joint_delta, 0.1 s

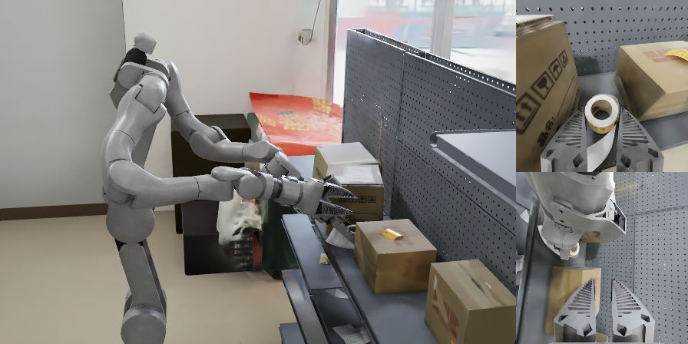R joints -113 -59 19 -131 -34 -16 13, 435 -322 199, 94 17 -31, 30 6 95, 39. L joints 43 -22 43 -67 -35 42 51, 489 -221 44, 72 -15 -67, -21 -98 0, 78. Base. Camera -46 -1848 875, 13 93 -34, 99 -14 0

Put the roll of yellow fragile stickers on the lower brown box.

R500500500500500500500501 L492488488478491532522494 B500500500
